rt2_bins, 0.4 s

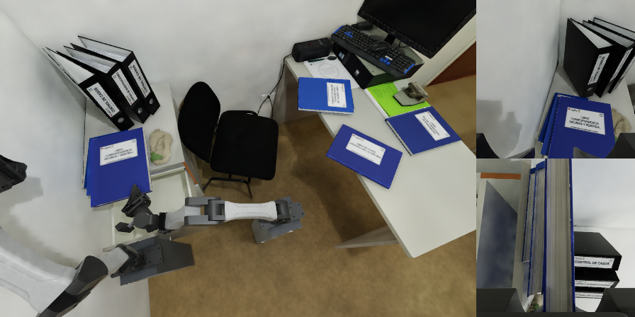R 290 266 34, 88 47 0, -2 4 100, 26. L 267 424 405, 87 17 -47, 20 -98 1, 46. Camera -92 -87 906, 41 -12 -91, -29 -96 0

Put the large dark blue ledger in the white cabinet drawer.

0 126 124 155 121 124 123 255 128 128 128 128 128 128 96
